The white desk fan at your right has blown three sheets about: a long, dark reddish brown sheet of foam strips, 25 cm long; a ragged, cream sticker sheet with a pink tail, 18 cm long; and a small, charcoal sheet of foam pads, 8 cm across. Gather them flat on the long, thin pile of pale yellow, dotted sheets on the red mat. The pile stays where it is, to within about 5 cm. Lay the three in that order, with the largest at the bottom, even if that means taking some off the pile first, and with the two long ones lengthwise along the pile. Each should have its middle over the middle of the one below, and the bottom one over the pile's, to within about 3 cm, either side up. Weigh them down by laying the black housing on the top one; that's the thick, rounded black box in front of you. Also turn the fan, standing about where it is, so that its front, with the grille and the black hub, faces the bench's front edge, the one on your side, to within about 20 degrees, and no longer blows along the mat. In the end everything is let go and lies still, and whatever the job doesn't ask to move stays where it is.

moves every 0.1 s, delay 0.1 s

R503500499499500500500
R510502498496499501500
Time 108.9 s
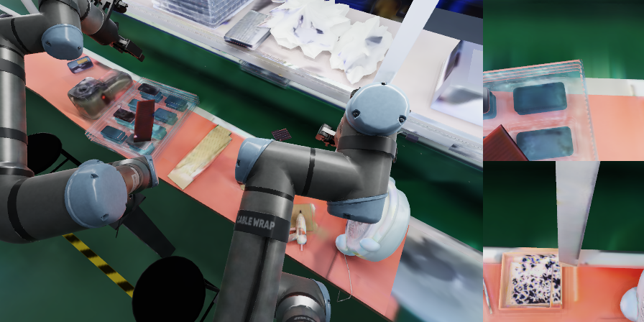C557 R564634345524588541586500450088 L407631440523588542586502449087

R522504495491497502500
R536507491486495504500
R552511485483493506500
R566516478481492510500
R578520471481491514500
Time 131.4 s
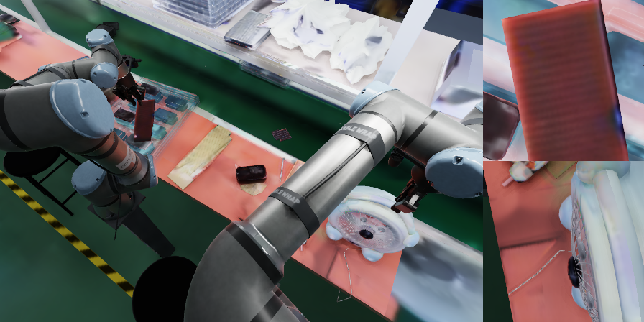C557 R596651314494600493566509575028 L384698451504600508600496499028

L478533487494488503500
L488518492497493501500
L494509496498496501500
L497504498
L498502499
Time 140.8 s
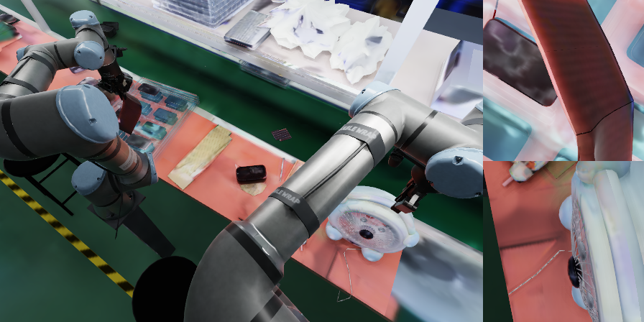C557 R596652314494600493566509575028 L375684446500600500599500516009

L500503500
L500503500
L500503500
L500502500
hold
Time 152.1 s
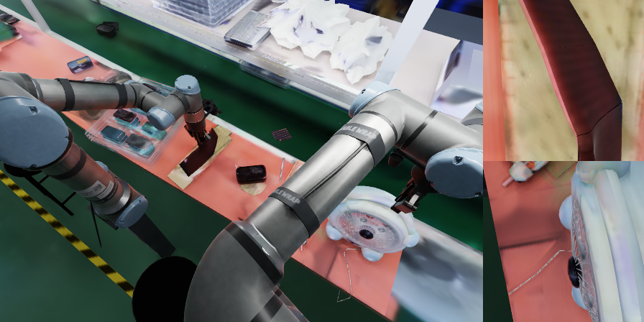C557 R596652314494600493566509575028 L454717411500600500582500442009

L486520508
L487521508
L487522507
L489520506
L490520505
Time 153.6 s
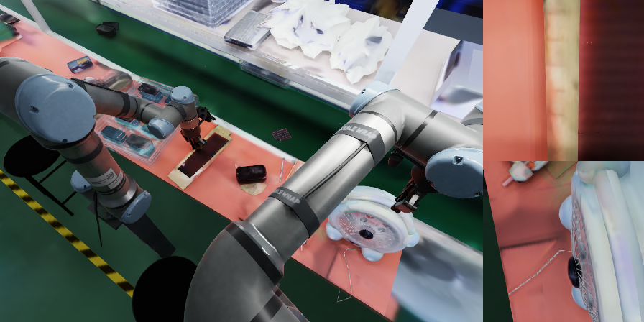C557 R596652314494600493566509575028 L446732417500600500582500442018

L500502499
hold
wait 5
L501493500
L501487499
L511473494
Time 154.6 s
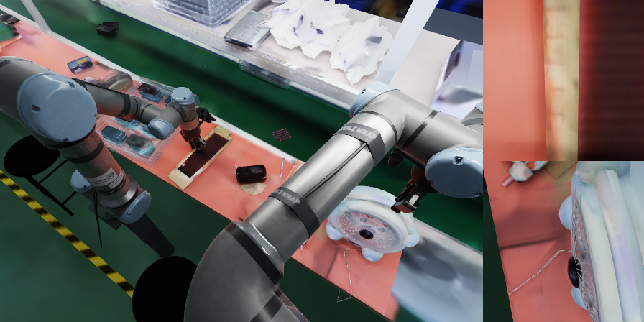C557 R596652314494600493566509575028 L446733416500600500582500442028

L520461489
L520466489
L515474492
L510484495
L505491498
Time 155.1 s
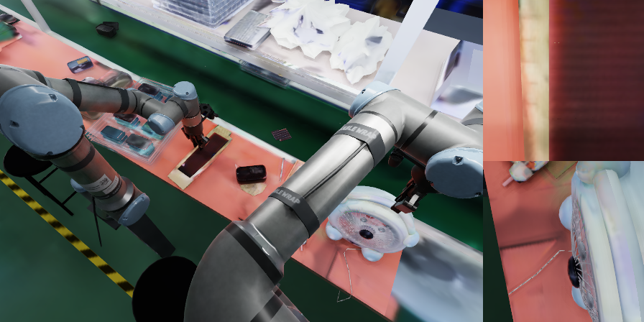C557 R596652314494600493566509575028 L450725414500600500582500442028

L503495499
L501497500
L501498501
hold
hold
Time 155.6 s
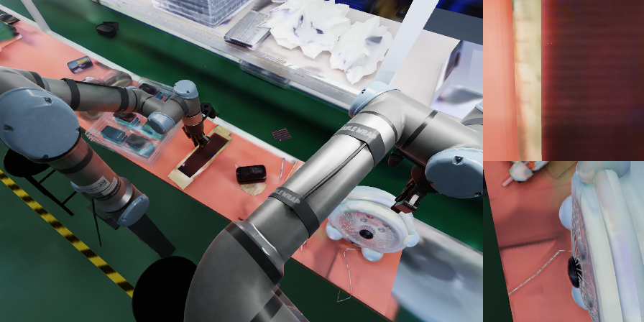C557 R596652314494600493566509575028 L451723413500600500582500442028

hold
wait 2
R500500500500500500540
R500500500500500500540
R500500500500500500540
R500500500500500500540
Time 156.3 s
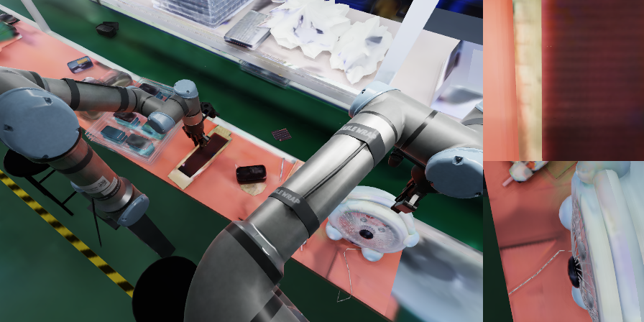C557 R596652314494600493566509575034 L451723414500600500582500442028

R500500500500500500540
R500500500500500500534
R500500500500500500520
R500500500500500500520
R500500500500500500510
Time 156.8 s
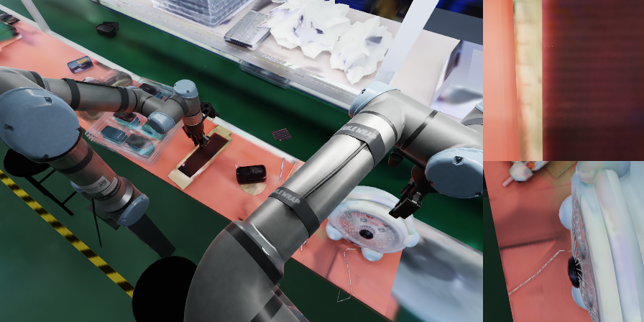C557 R596652314494600493566509575082 L451723414500600500582500442028

hold
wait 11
R494508508500498500500
R477526528501493499500
R452550551502486499500
R428570566502480499500
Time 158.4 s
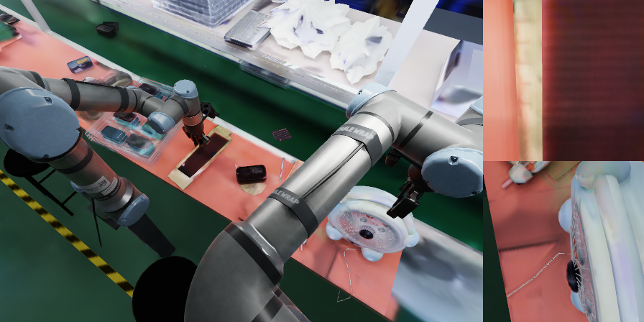C557 R594654316494600493564509576088 L451723413500600500582500442028

R436561555502482499500
R430564550502481499500
R441553537502485500500
R456538525501489500500
R471525515501493500500
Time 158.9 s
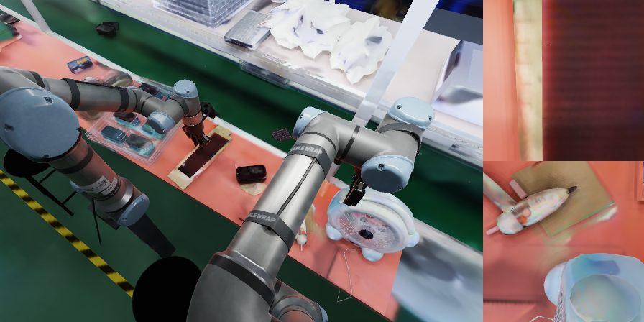C557 R575672332496600494549507587088 L451723413500600500582500442028

R484513508500496500500
R492507504
R496503502
R498502501
hold
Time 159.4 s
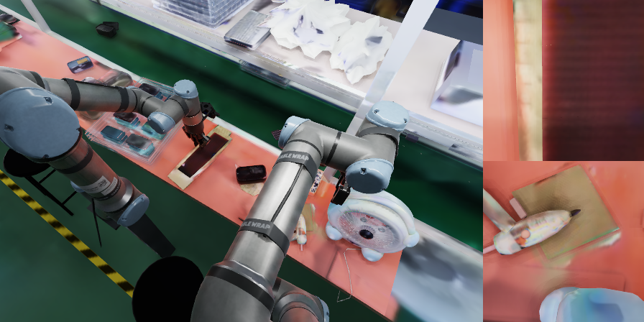C557 R570677335496600494545507589088 L451723413500600500582500442028

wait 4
R499502506501499500500
R491511522501495500500
R478525546501490499500
R458542571501483499500
R436558592502477499500
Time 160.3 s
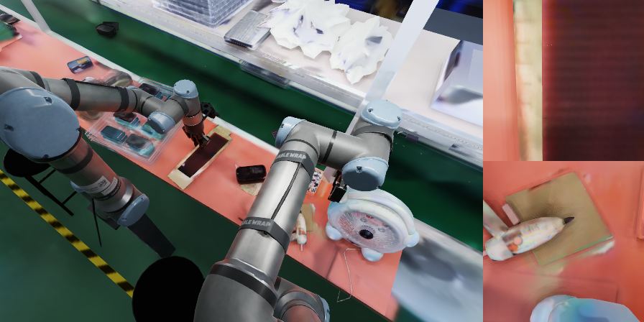C557 R567679340497600495541506591088 L451723413500600500582500442028

R443549576502480499500
R425558581502477499500
R407565580502475499500
R422553562502479499500
R405560560502477499500
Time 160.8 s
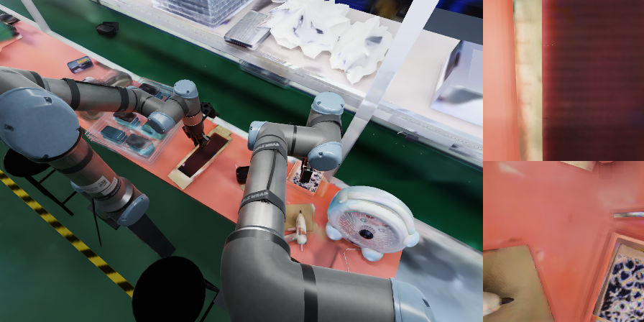C557 R548695365499600497520503598088 L451723413500600500582500442028

R397561552502476500500
R416549538502481500500
R413549531502481500500
R420544522501483500500
R433536515501486500500
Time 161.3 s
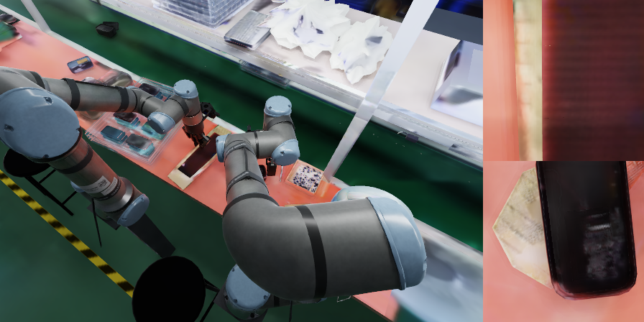C557 R521711380500600499498501600088 L451723413500600500582500442028

R452526509500490500500
R470516505500494500500
R484509502500497500500
R492505501
R496503500
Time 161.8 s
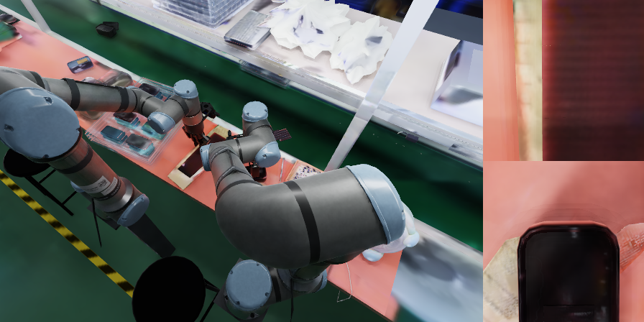C557 R507718383500600500488500599088 L451723413500600500582500442028

R498502500
hold
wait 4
R501505498
R501510496
R501515495
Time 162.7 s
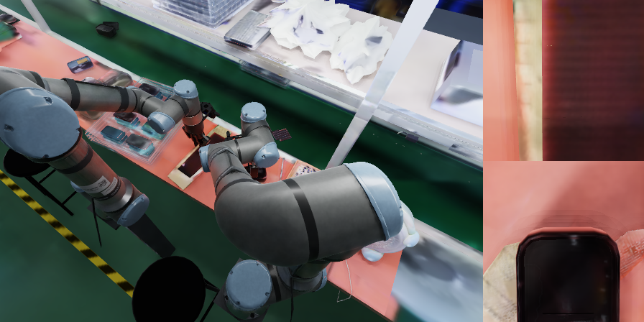C557 R506719383500600500487500599088 L451723413500600500582500442028

R501517494
R501517495
R500516495
R500514496
R500513498
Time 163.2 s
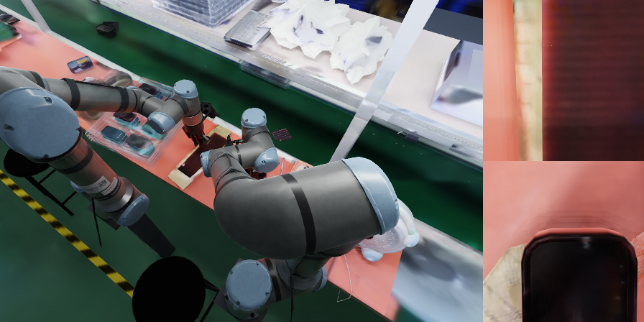C557 R507724381500600500488500599088 L451723413500600500582500442028

R500512499
R500511499
R500511500
R500510500
R499509500
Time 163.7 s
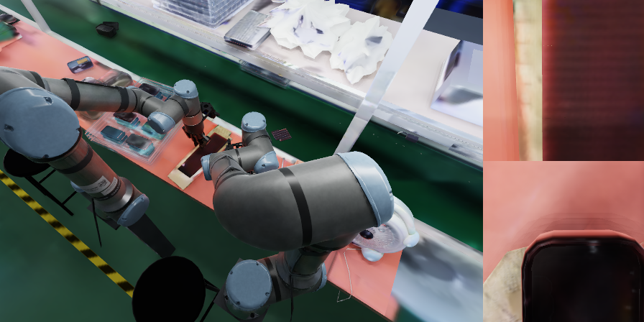C557 R507728381500600500488500599088 L451723413500600500582500442028

R499508500
R499507500
R500505500
R500505500
R500504500
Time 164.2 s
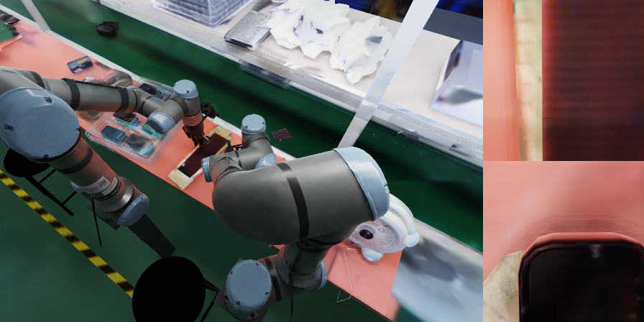C557 R507730381500600500488500599088 L451723413500600500582500442028

R500504500
R500504500
R500504500
R500504500
R500504500
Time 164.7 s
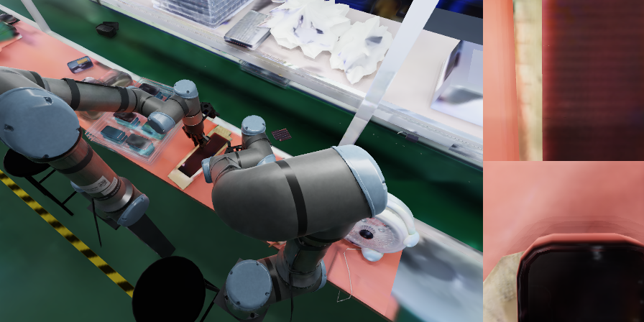C557 R507731381500600500488500599088 L451723413500600500582500442028

R500504500
R500504500
R500504500
R500503500
hold
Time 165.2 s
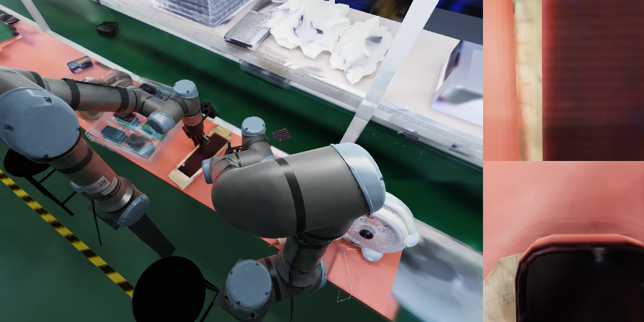C557 R507733381500600500488500599088 L451723413500600500582500442028

R500501500500500500460
R500500500500500500460
R500500500500500500460
hold
R500500500500500500460
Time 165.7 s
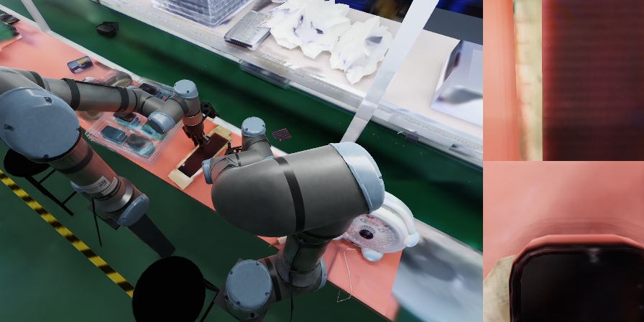C557 R507733381500600500488500599072 L451723413500600500582500442028

R500500500500500500460
R500500500500500500460
R500500500500500500460
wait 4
R500499500
R500498500
R500498500
R500498500
R500498500
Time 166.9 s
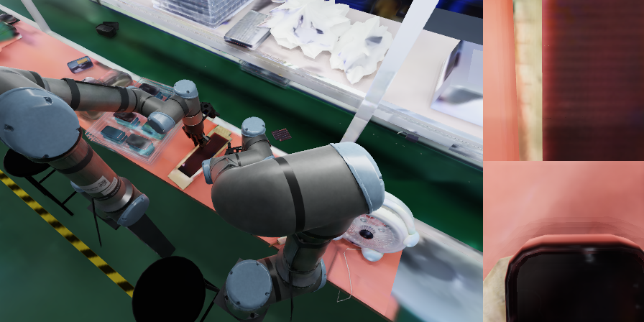C557 R507733381500600500488500599070 L451723413500600500582500442028

R500498501
R500498501
R500498501
hold
hold
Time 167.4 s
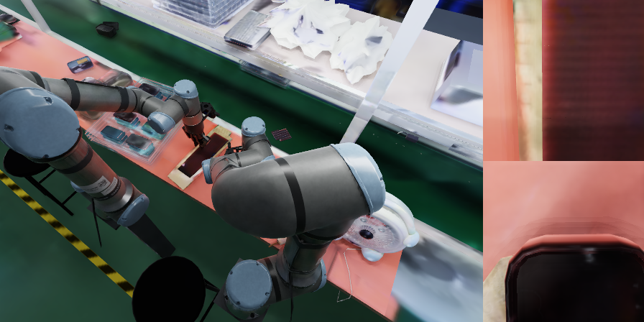C557 R507733380500600500488500599070 L451723413500600500582500442028

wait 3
R500488500
R500476500
R507461496
R513450491
R523442485
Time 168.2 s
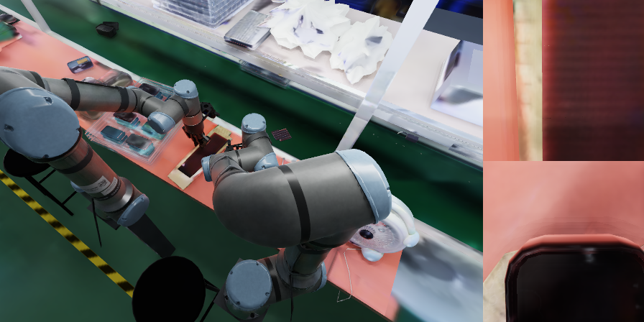C557 R507727380500600500488500599070 L451723413500600500582500442028

R531438480
R526451483
R519466487
R511481492
R505491496
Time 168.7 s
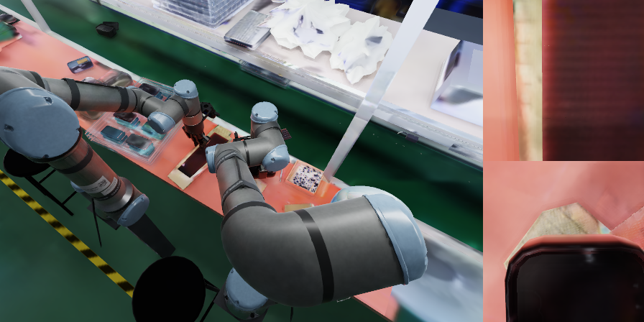C557 R514712376500600500488500599070 L451723413500600500582500442028

R502496498
hold
hold
hold
hold
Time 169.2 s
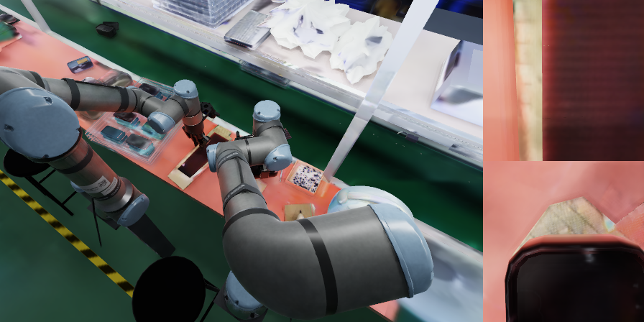C557 R515710375500600500488500599070 L451723413500600500582500442028

hold
hold
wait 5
R512494491
R537479468
R566462435
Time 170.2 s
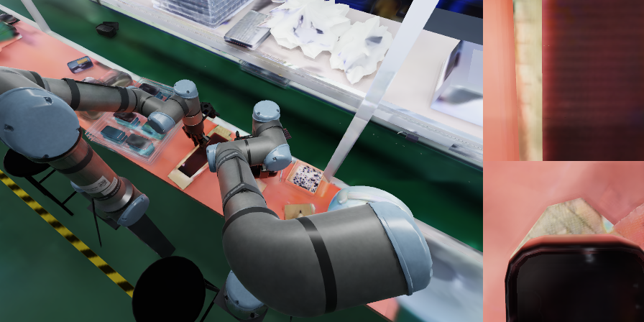C557 R516710375500600500488500599070 L451723413500600500582500442028

R586450403
R572457415
R567461405
R550470419
R534480439
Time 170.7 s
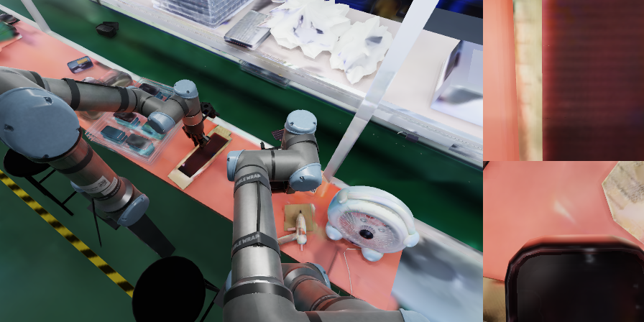C557 R535699355500600500488500599070 L451723413500600500582500442028

R521487460
R511493477
R505496489
R502498494
R501499497
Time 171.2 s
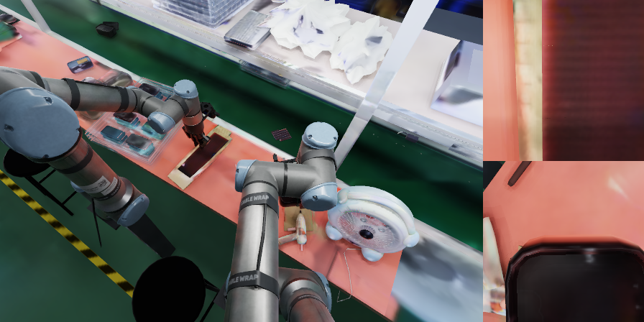C557 R543694340500600500488500599070 L451723413500600500582500442028

hold
hold
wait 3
L504500499501504500500
L516498496505513499500
L534495491510527499500
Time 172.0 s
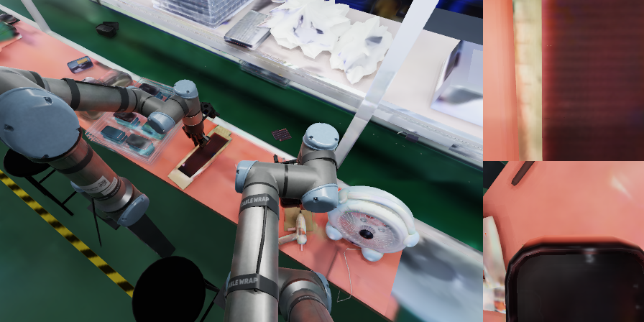C557 R543694340500600500488500599070 L451723413500600500582500442028

L553491484516542498500
L570487475521555498500
L580483465524562498500
L582480457525563498500
L575480455523557498500
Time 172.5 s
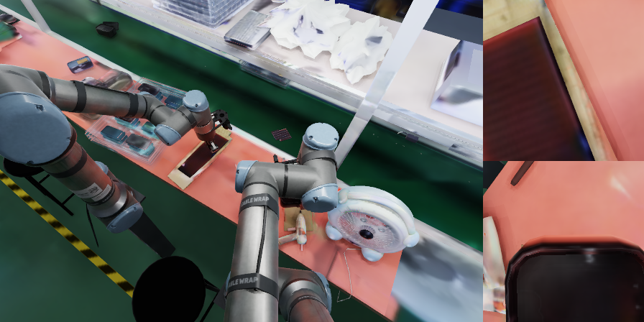C557 R543694340500600500488500599070 L467720408506599516549511413028

L560483461519544498500
L540488472513530498500
L524492482508517499500
L513496491504509499500
L506498495502504500500
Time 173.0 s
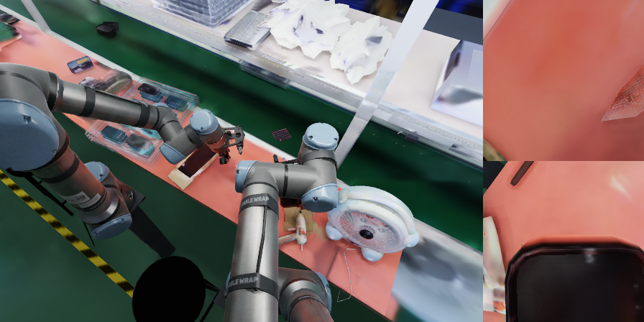C557 R543694340500600500488500599070 L483716398517594528509527404028

L503499498
hold
hold
hold
hold
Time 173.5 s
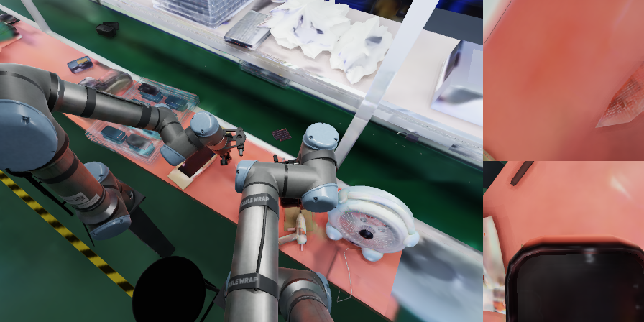C557 R543694340500600500488500599070 L484715397518594529507528404028

hold
L504502499499503501500
L515508496497510505500
L530517489494520510500
L545526482490531515500
L557535474487540518500
L563541468485546519500
L562544464484547519500
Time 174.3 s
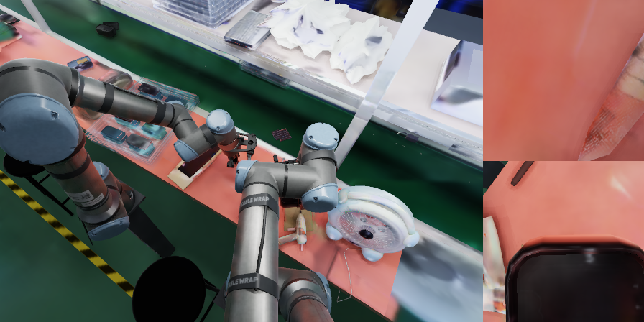C557 R543694340500600500488500599070 L494721394513597519482521404028

L555542464484543516500
L542534470487534513500
L527524479491523508500
L516514487494514505500
L508508493497507502500
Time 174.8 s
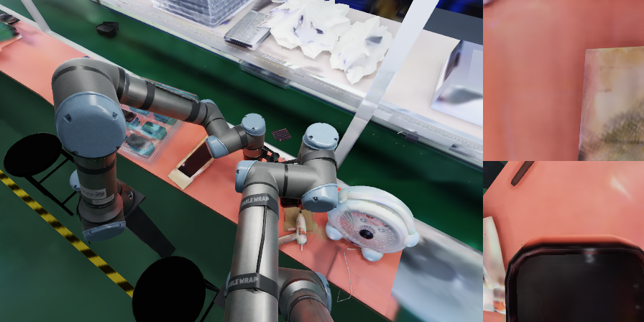C557 R543694340500600500488500599070 L509732385501600502443502418028

L504504496498503501500
L501502498
hold
hold
hold
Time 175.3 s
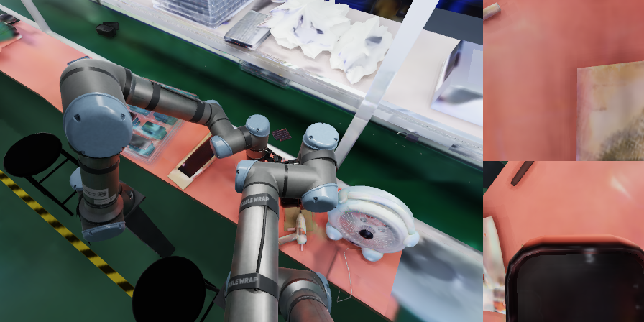C557 R543694340500600500488500599070 L511733383500600500440500420028

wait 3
L500501501
L499502501
hold
L499503501
L499503501
L499503501
L499503500
L500503500
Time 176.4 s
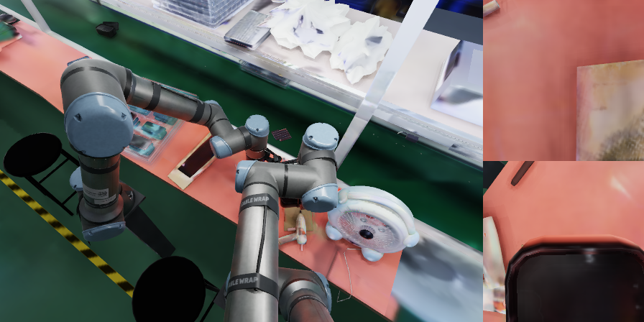C557 R543694340500600500488500599070 L511734383500600500440500420028

L500503500
L500504500
L500504500
L500504500
L500504500
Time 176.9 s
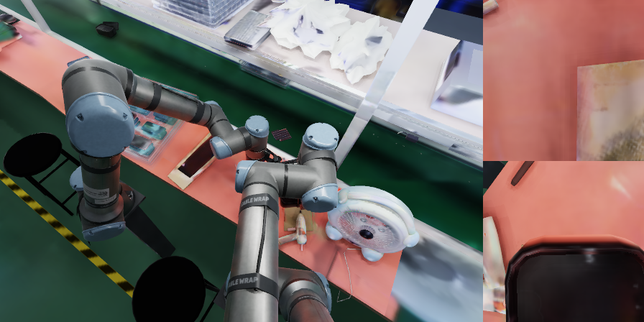C557 R543694340500600500488500599070 L511735384500600500440500420028

L500504500
L500504500
L500504500
L500504500
L500503500
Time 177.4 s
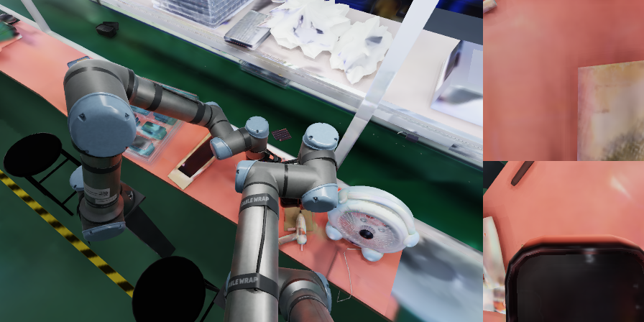C557 R543694340500600500488500599070 L511735384500600500440500420028

L500503500
L500503500
L500504500
L499504500
L500500500
hold
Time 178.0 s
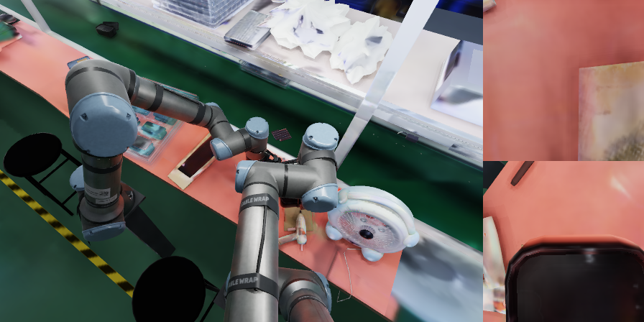C557 R543694340500600500488500599070 L511736384500600500440500420028

hold
L499498500
L499497499
L499496499
L499495499
L500495499
L501495500
L501496500
L502496500
